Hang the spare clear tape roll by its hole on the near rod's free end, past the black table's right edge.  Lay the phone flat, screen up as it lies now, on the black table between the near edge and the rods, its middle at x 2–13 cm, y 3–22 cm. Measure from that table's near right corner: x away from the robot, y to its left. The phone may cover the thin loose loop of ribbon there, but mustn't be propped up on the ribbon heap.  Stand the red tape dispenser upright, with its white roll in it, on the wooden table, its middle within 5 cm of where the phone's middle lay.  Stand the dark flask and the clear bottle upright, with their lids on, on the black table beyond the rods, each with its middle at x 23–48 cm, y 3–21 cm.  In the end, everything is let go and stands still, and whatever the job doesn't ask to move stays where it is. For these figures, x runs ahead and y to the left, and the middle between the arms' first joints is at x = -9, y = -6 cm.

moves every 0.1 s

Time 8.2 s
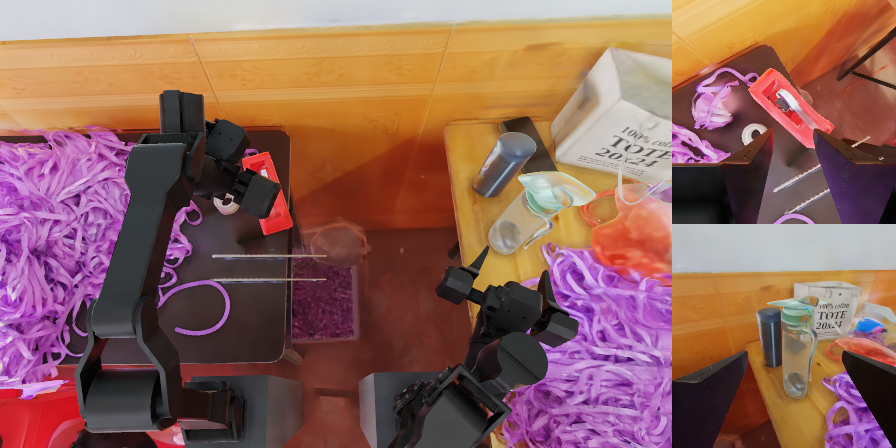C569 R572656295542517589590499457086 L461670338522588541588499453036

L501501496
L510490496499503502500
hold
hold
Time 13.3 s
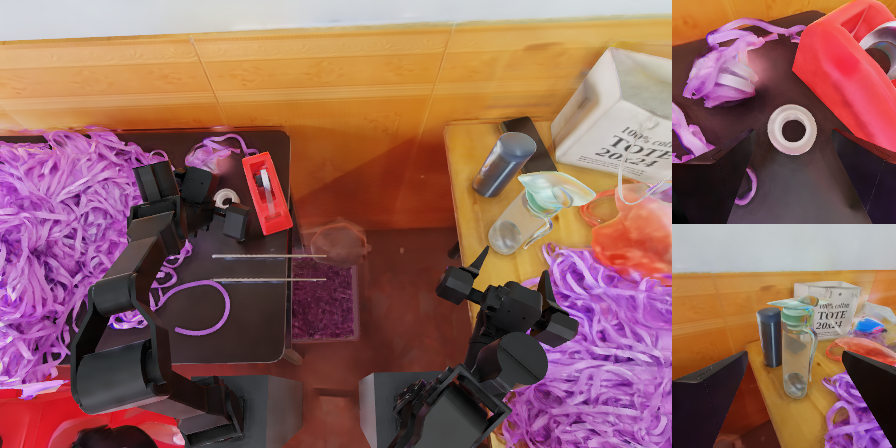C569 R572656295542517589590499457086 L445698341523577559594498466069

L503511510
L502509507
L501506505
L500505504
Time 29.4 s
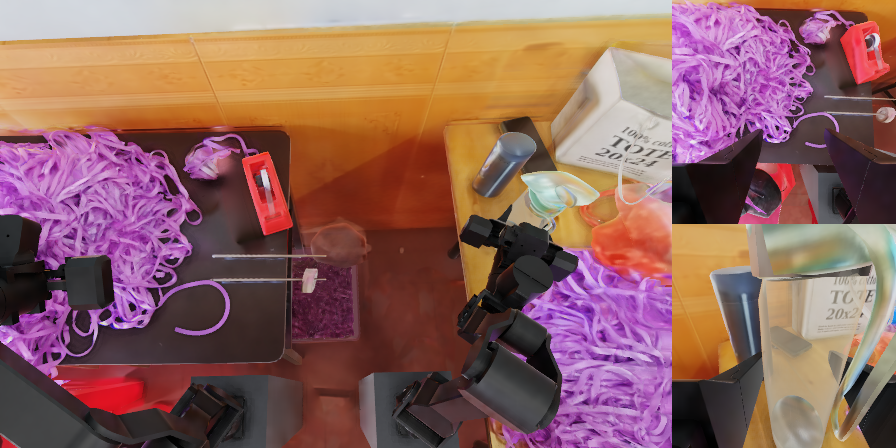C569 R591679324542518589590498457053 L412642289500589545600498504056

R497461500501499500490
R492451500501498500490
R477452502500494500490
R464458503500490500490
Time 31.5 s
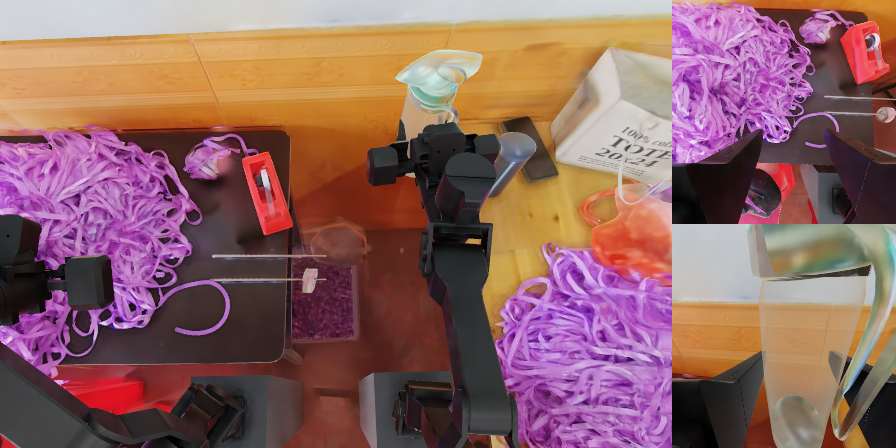C569 R532640350483518597598499518053 L412642289500589545600498504056

R397496535501474500490
R388502526501473500490
R382504515501474500490
R381508503501475500490
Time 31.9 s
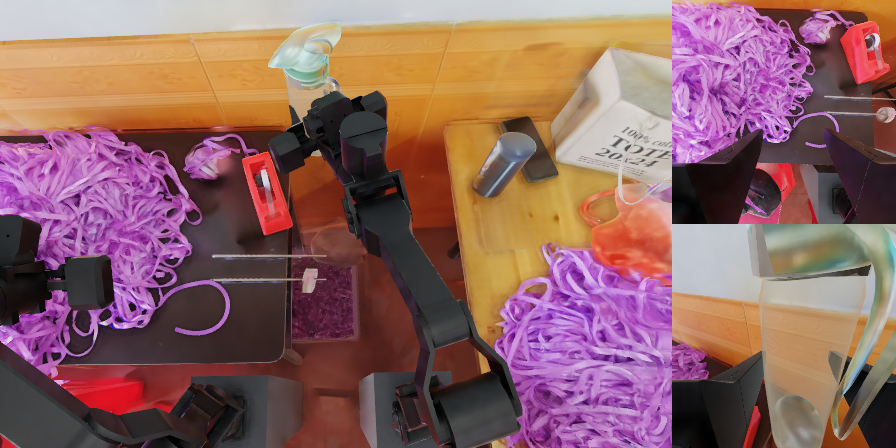C569 R486642359449517584585499552053 L412642289500589545600498504056

R385510491501476500490
R393512482501478500490
R406512476500481500490
R423511475500484500490
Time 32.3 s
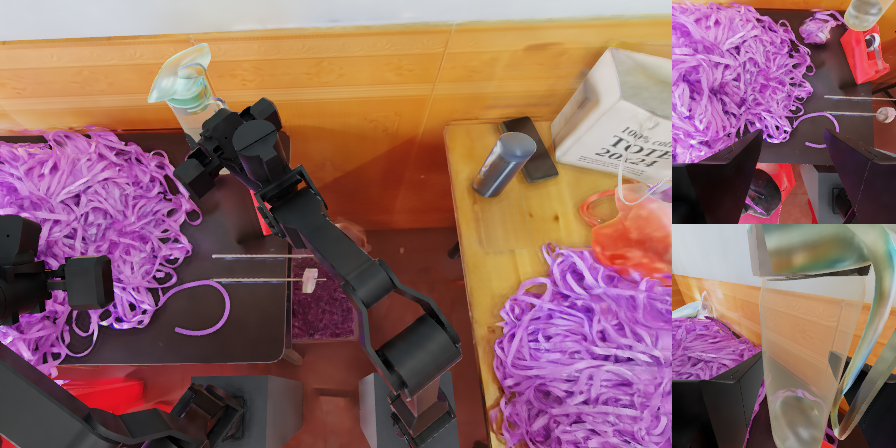C569 R445647352427518566567499574053 L412642289500589545600498504056

R444509479500488500490
R468505487501494501490
R487500494
R498500499
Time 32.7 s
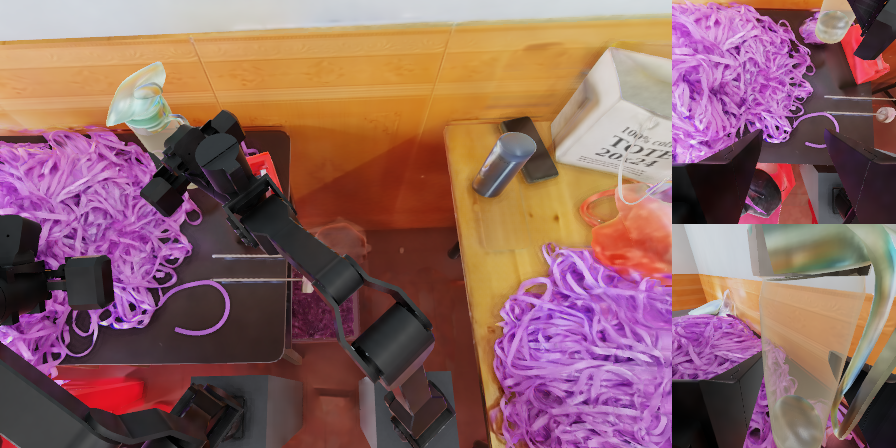C569 R433650347421517560560498580053 L412642289500589545600498504056

hold
hold
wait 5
R500505500
R499512500
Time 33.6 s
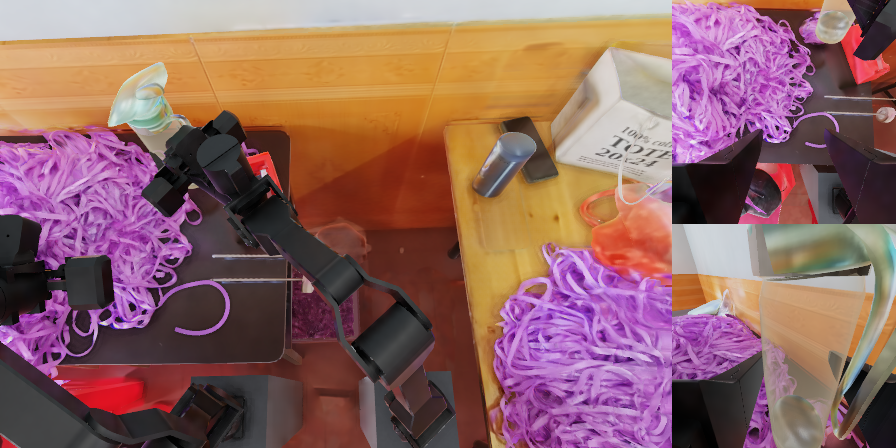C569 R433651347422516560560498580053 L412642289500589545600498504056

R499515500
R500516501
R500514500
R499514500
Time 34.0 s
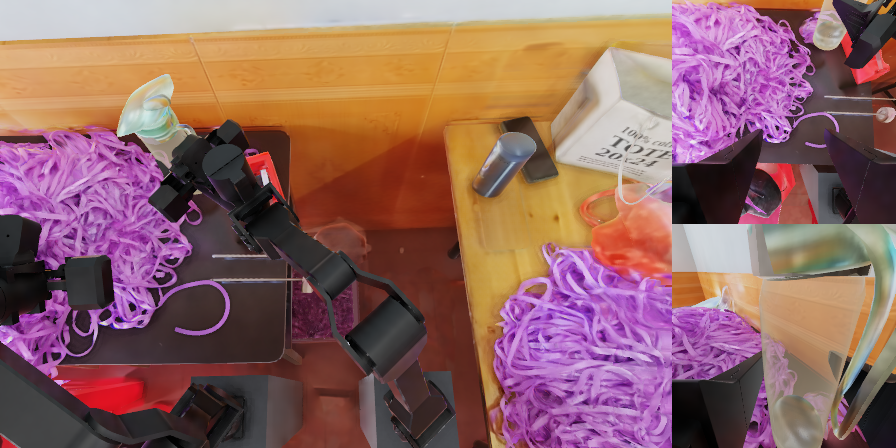C569 R433657347422516560560498580053 L412642289500589545600498504056

R500515500
R500515501
R500515501
R499514500
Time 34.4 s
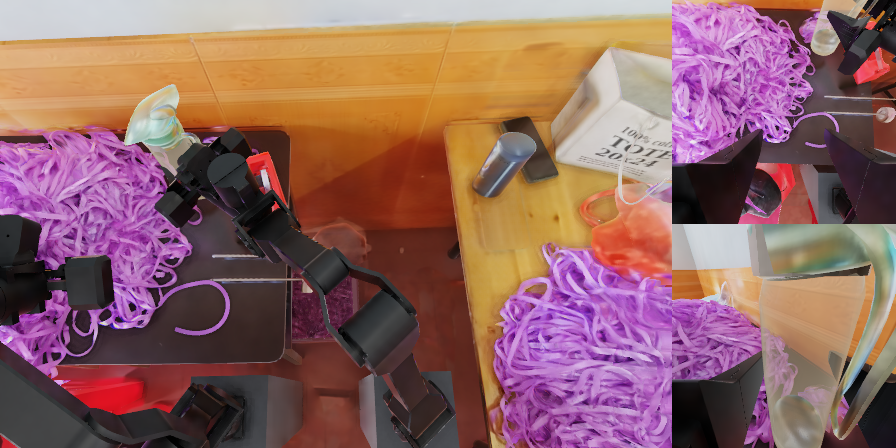C569 R433663347422516560560498580053 L412642289500589545600498504056

R500514501
R500513500
R500514501
R500514500
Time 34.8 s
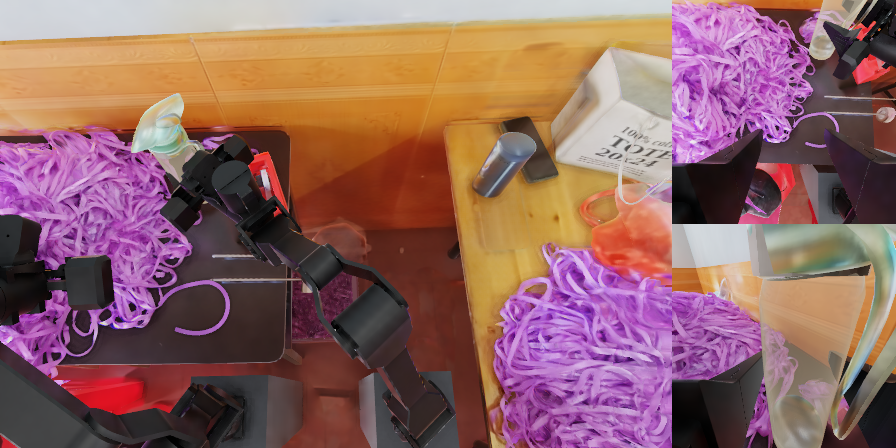C569 R433668347422516560560498580053 L412642289500589545600498504056

R500516501
R500515501
R500511500
R500509500
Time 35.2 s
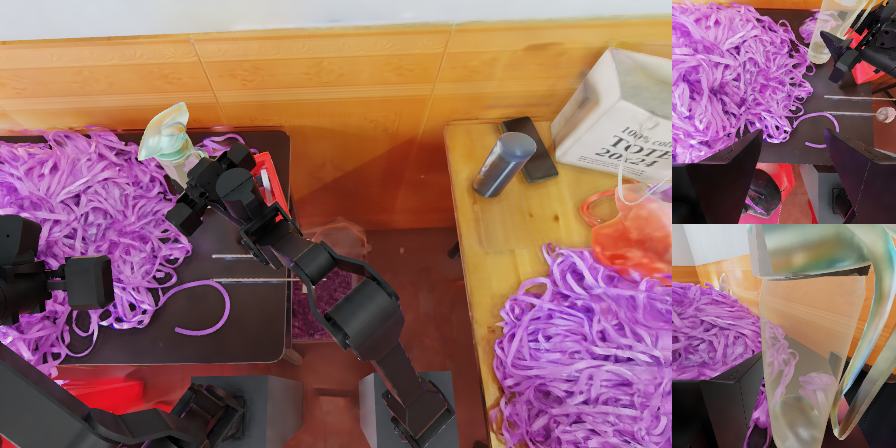C569 R433673347422516560560498580053 L412642289500589545600498504056

R500507500
R500506500
R500503500
R500501500500500500531
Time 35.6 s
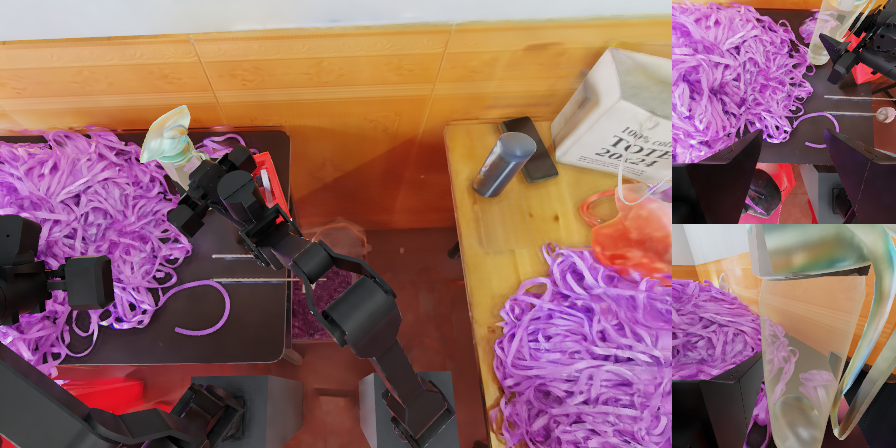C569 R433675347422516560560498580056 L412642289500589545600498504056

R500501500500500500531
R500500500500500500524
R501502501
hold
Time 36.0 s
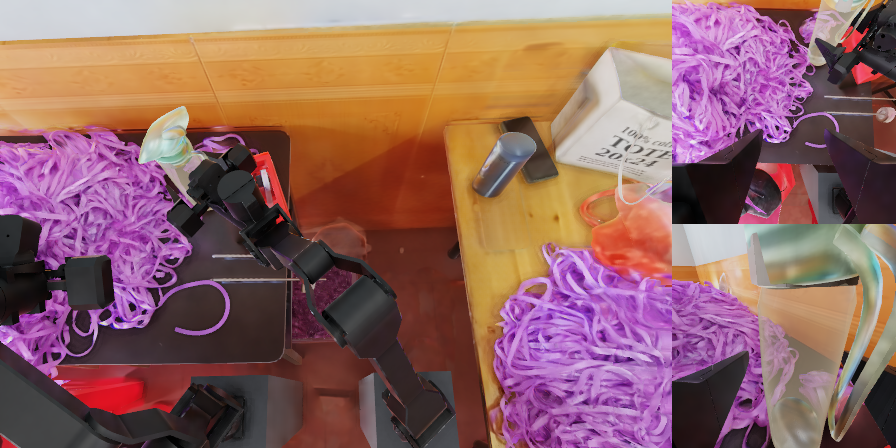C569 R433674347422516560560498580084 L412642289500589545600498504056

hold
hold
R507494494
R514489488
R521484484
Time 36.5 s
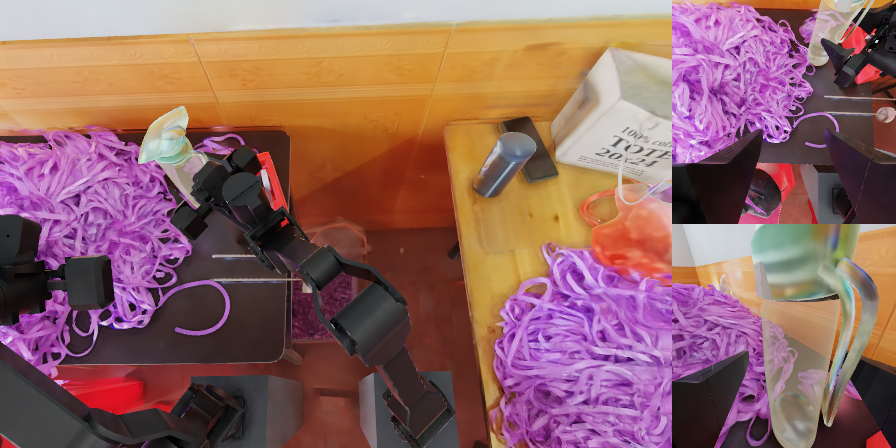C569 R437671344422516560561498579084 L412642289500589545600498504056

R523481482
R531476485496503497500
R537471490493507494500
R540467493491510493500
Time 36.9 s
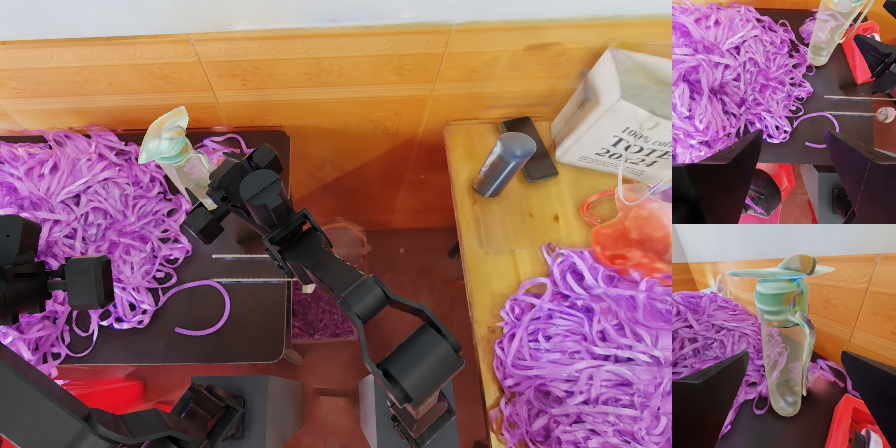C569 R450660339426524563565500576084 L412642289500589545600498504056

R540469493490511492500
R537471493492510493500
R533474494493508494500
R518486497496504497500
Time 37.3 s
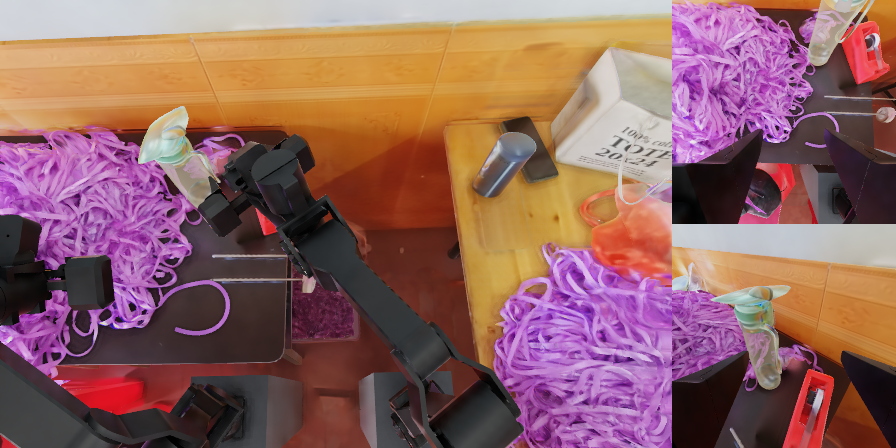C569 R463650337438537569574501567084 L412642289500589545600498504056

R506495500
hold
hold
hold
R505501502499502499500
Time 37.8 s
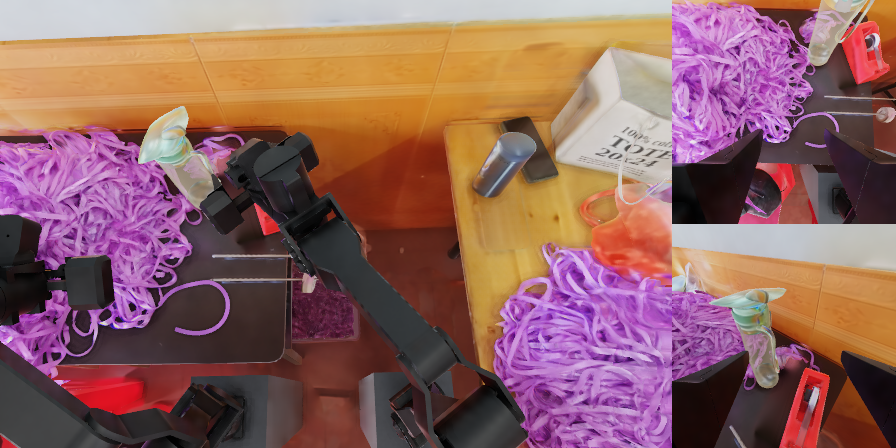C569 R464649337438538569575501566084 L412642289500589545600498504056

R519503510499506499500
R539504520498511499500
R559506527497516498500
R577508528496521497500
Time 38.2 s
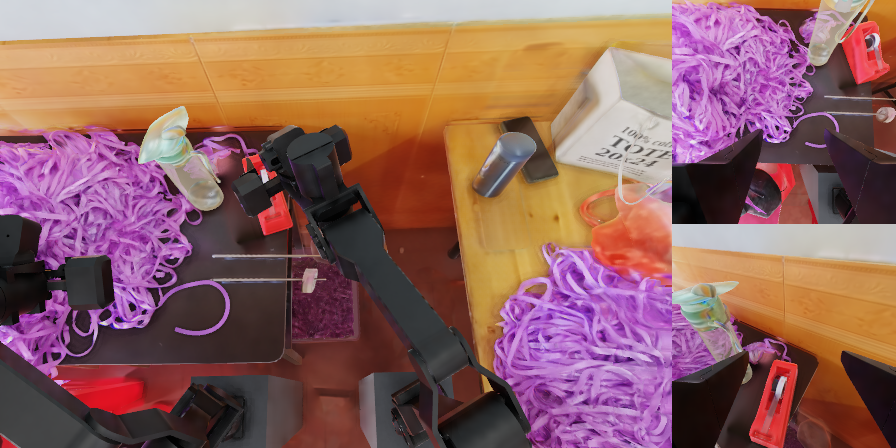C569 R482651345452542577585501553084 L412642289500589545600498504056

R591510526496524498500
R602512520495527498500
R608512511494529498500
R611511500494529498500
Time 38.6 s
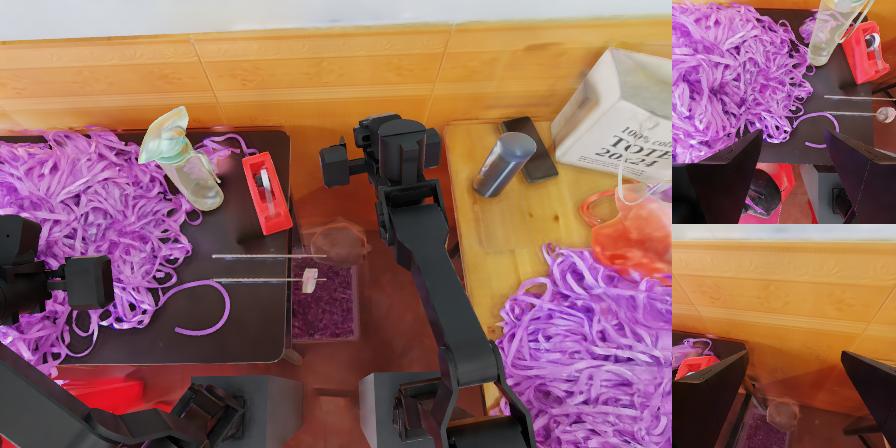C569 R524655352485548586599500517084 L412642289500589545600498504056

R608512489494529499500
R600512480494528500500
R589510473494526500500
R576510469494523500500
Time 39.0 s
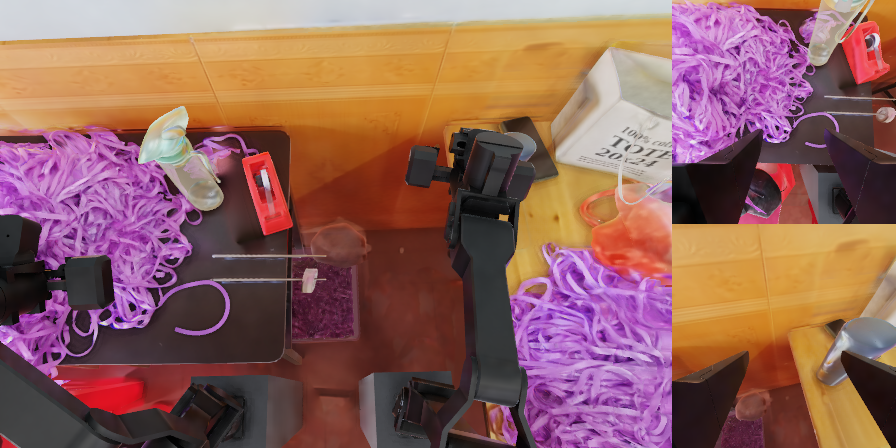C569 R562660343517556581598500479084 L412642289500589545600498504056

R561508470496519501500
R544506476497514501500
R525503485498508500500
R509500494499503500500
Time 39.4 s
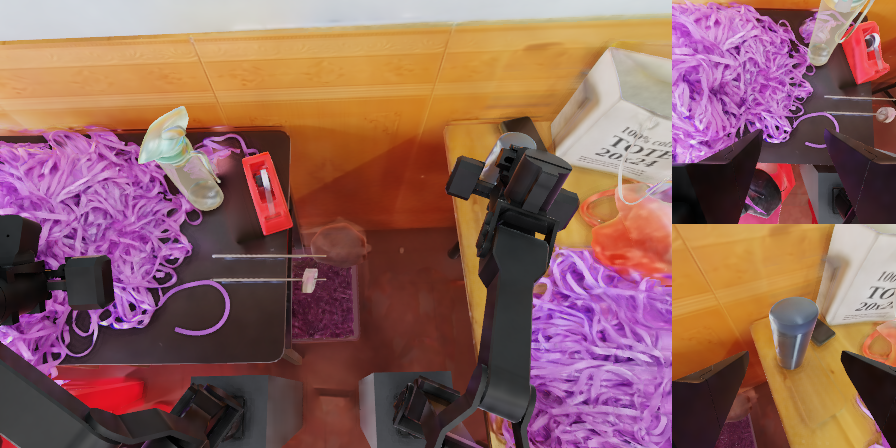C569 R578662335530559575593499463084 L412642289500589545600498504056

hold
hold
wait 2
R502504504503500499500
R504508508505500498500
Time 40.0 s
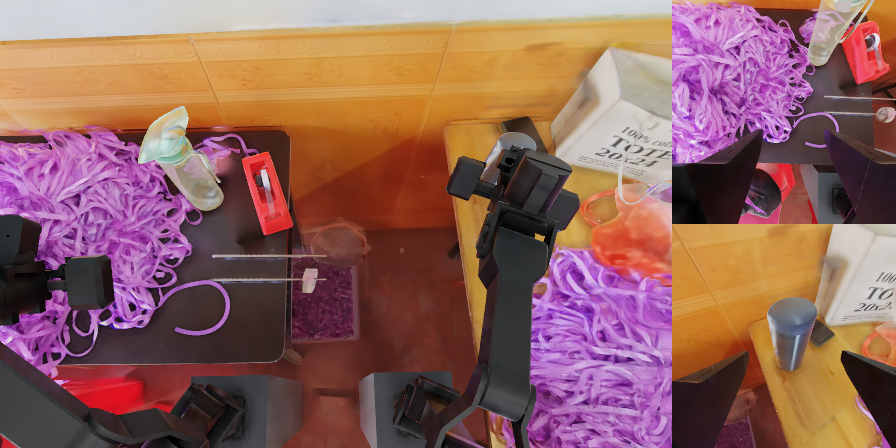C569 R578662336531557576593499463084 L412642289500589545600498504056

R505510510506500497500
R504510510506500497500
R503508508505500498500
R504508507504500499500
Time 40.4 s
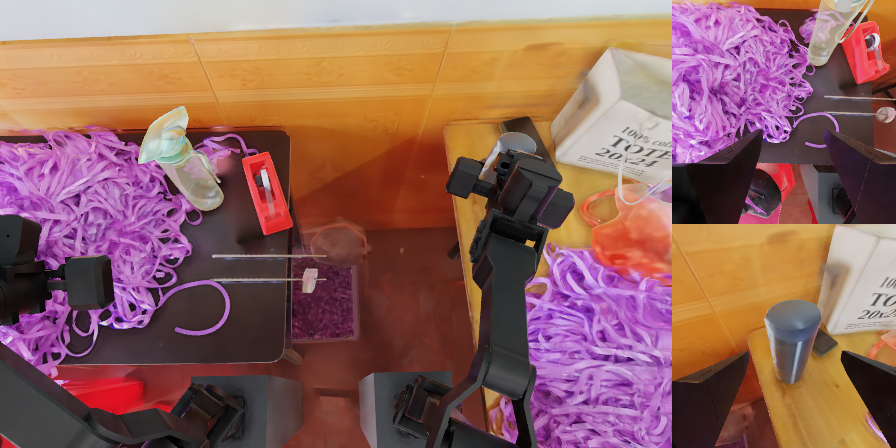C569 R580666339533550580593499463084 L412642289500589545600498504056

R504509509504500498500
R504510510504500498500
R504510511504500498500
R504510511505500498500
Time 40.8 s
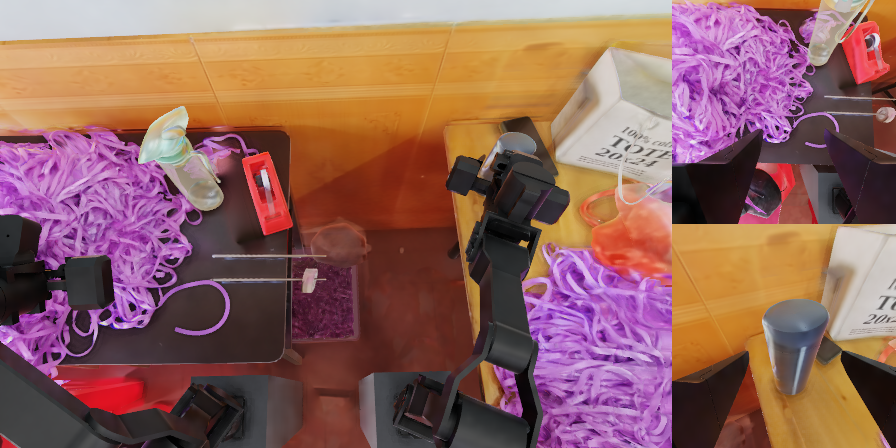C569 R581669343534544583593499463084 L412642289500589545600498504056

R504509511505500498500
R503507506
R503506506
R504508509
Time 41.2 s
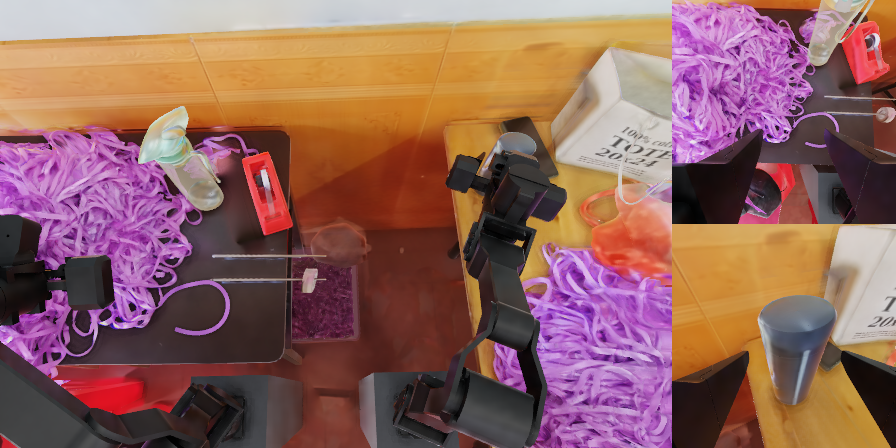C569 R583672347534541584593499463084 L412642289500589545600498504056

R505507512
R506507512
R505507512
R505507512
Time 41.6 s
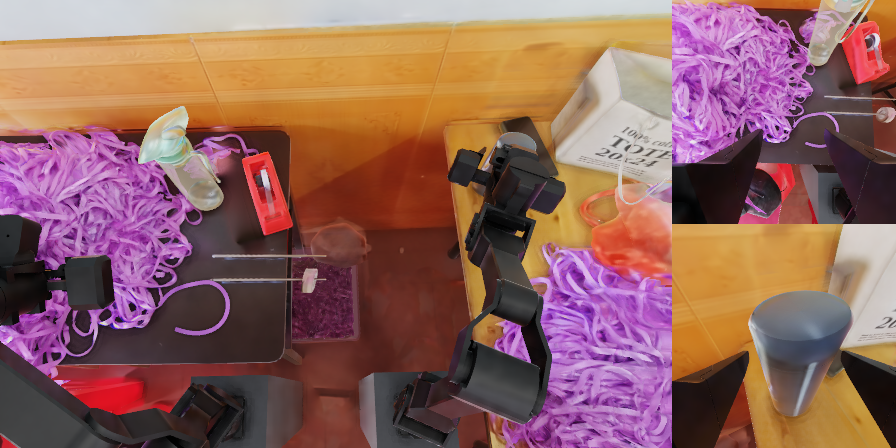C569 R585676351535541584593499463084 L412642289500589545600498504056

R503505508
R502503505
R502504505
R501502504501500500460
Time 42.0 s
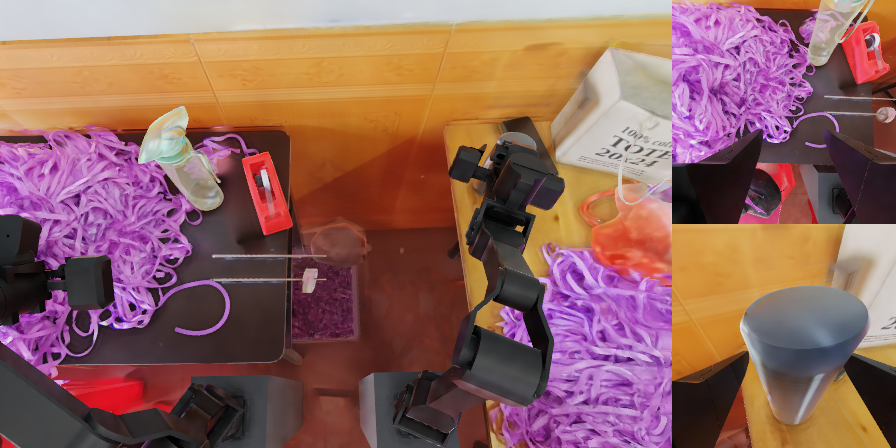C569 R586677354535541584593499463077 L412642289500589545600498504056

R500501502500500500460
R500501500500500500466
R501501500500500500475
R500501500500500500475
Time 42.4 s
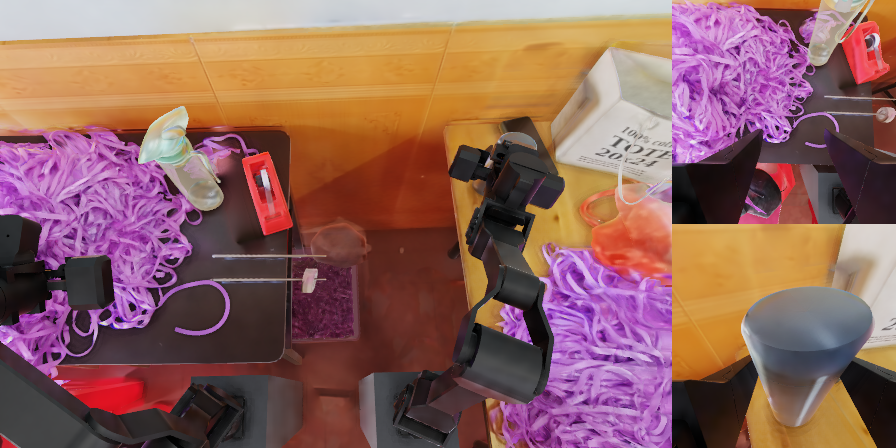C569 R586677354535540585593499463062 L412642289500589545600498504056

R500500500500500500475
R500491499
R500480499
R498464499
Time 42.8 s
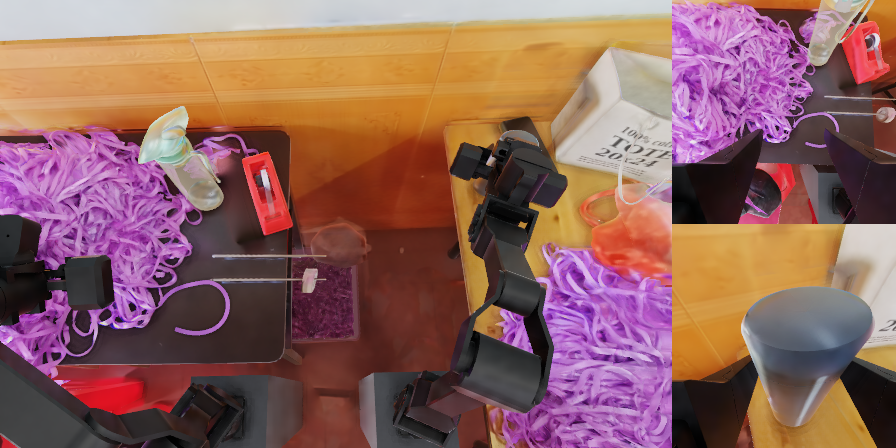C569 R586673353534542584593499463062 L412642289500589545600498504056

R496451499501499499490
R480454495501495499490
R466463492501492499490
R459468489501491500490
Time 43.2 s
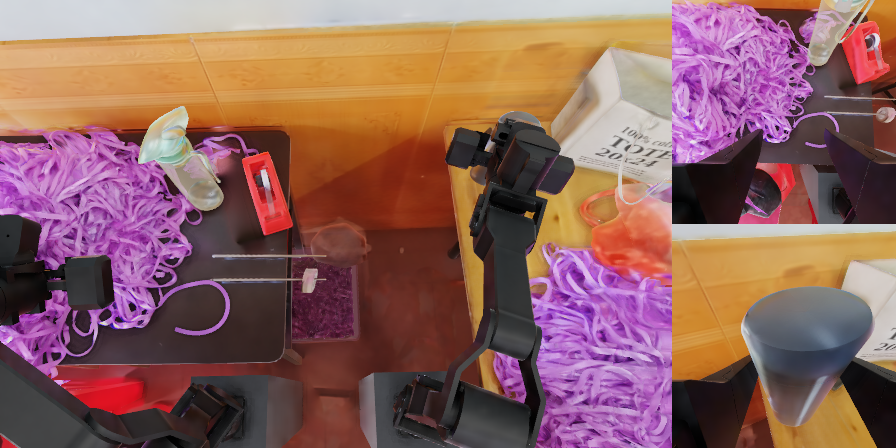C569 R577658351529541586595499469062 L412642289500589545600498504056

R458469489500491500490
R458469488501491500490
R458467488501491500490
R463471490501492500490
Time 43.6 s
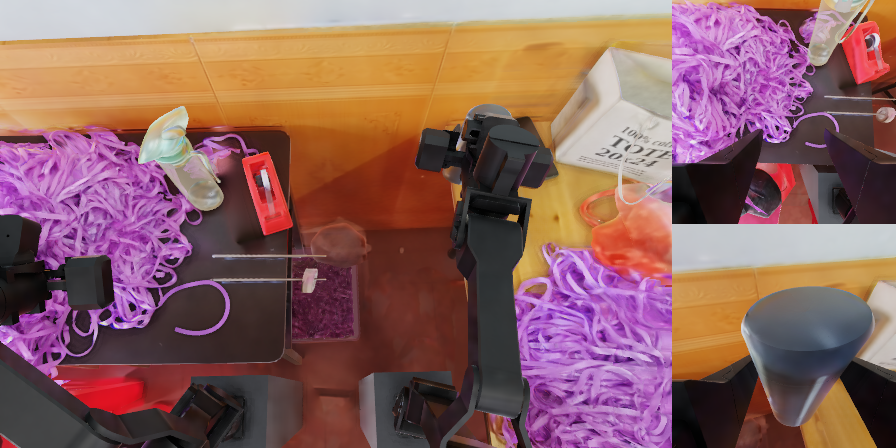C569 R560646347517542589598499482062 L412642289500589545600498504056

R468473491501493500490
R482484495501496500490
R494492499
R501498500
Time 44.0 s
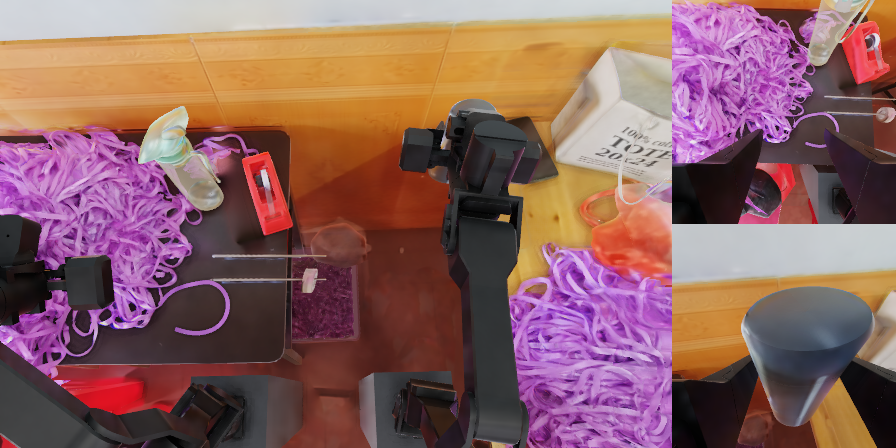C569 R554641345513542590599499486062 L412642289500589545600498504056

R500497500
R500497500
R500496500
R499498500
R500498500
hold
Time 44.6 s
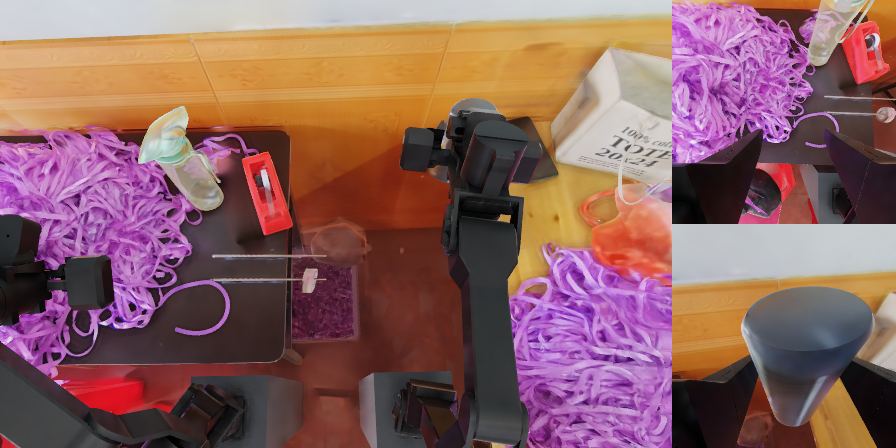C569 R554641345513541590599499486062 L412642289500589545600498504056

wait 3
R495500501500499500490
R482501505500495500490
R463502509500490500490
R445503511500485500490
